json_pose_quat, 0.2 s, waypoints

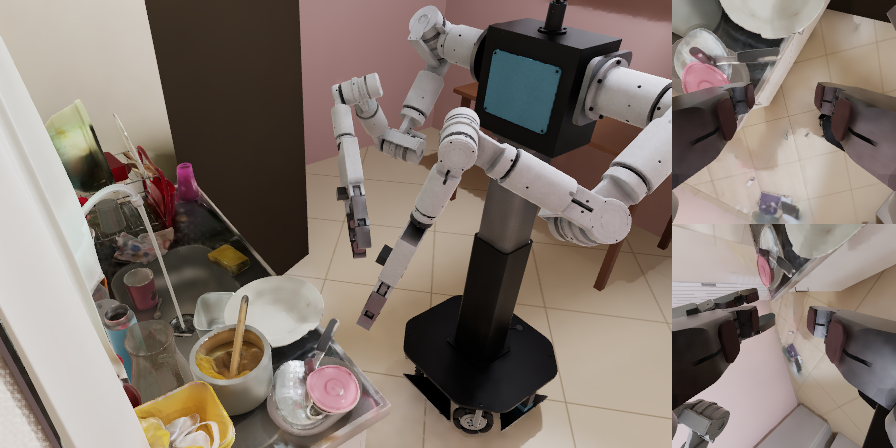R 595 4 181, 33 72 -62, -32 -53 -79, 86. L 664 149 136, 15 -27 -95, -87 -49 0, 102. Base. Camera 1208 800 945, -46 -68 -56, -83 56 0
{"right": {"position": [0.595, 0.004, 0.181], "rotation": [0.431, -0.871, 0.222, -0.078], "gripper": 0.086}, "left": {"position": [0.664, 0.149, 0.136], "rotation": [0.079, 0.854, -0.497, 0.135], "gripper": 0.102}, "base": [0.000, 0.000, 0.000]}

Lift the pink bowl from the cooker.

{"right": {"rotation": [0.430, -0.872, 0.222, -0.077], "gripper": 0.085}, "base": [0.009, 0.005, 0.000]}
